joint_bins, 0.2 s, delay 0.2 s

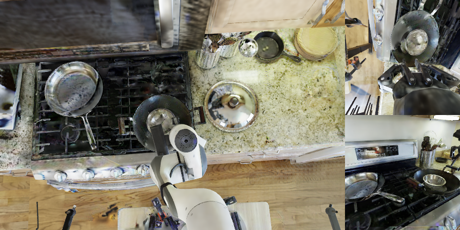R joints 13 -18 -7 -161 -4 159 87, 433 55 186, 28 4 -96, 94 21 28, 38. Camera 190 93 1421, 25 -2 -97, -5 -100 0

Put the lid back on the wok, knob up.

121 150 121 156 125 111 118 160
